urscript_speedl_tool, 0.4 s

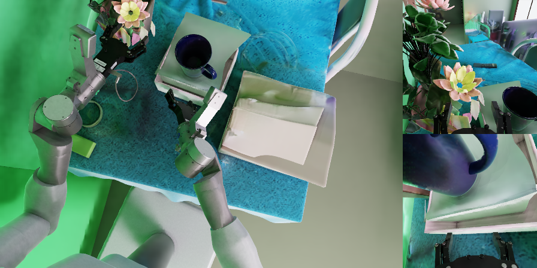R -72 919 275, -21 60 77, 74 61 -29, 70. L -176 706 377, 50 24 83, 86 0 -51, 70. Camera 968, -1 98 18, 100 1 0

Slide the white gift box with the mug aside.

speedl(in_tool([0.021, 0.008, 0.013, -0.02, 0.03, -0.05]), a=5) # right
rq_move(0) # right
speedl(in_tool([0.000, 0.000, 0.000, 0.00, 0.00, 0.00]), a=5) # left
rq_move(0) # left
